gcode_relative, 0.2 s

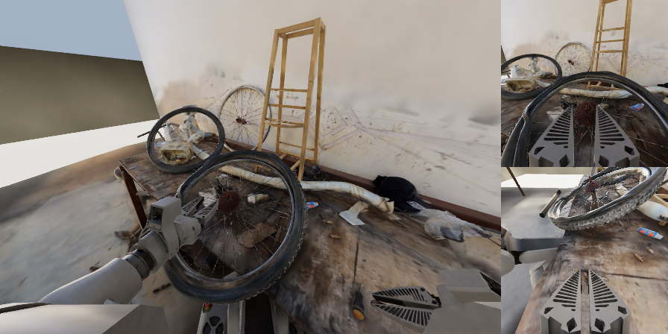R 18 -307 96, 35 55 -76, 84 -55 0, 16. L 251 175 222, 93 -26 -26, -27 -96 1, 50. Base. Camera -117 26 578, 86 0 -50, 0 -100 0

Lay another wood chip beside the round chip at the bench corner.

T1 G91 G1 X-22.0 Y-21.3 Z-3.0 A0.9 B0.3 C-7.8 S13.9
T2 G91 G1 X0.0 Y0.0 Z0.0 A0.0 B0.0 C0.0 S50.6
